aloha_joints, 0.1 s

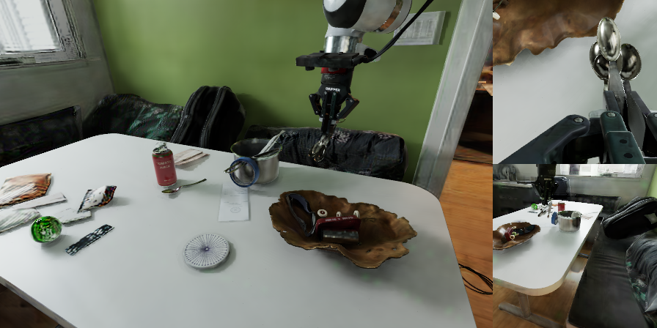R joints 4 21 -9 -107 17 125 72, 622 -10 211, -2 18 -98, 100 5 -2, 13. Camera 243 572 430, 71 -56 -43, -64 -77 -4
[0.062, 0.360, -0.148, -1.871, 0.289, 2.189, 1.260, 0.15]

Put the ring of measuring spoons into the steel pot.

[0.085, 0.453, -0.164, -1.745, 0.345, 2.233, 1.491, 0.00]
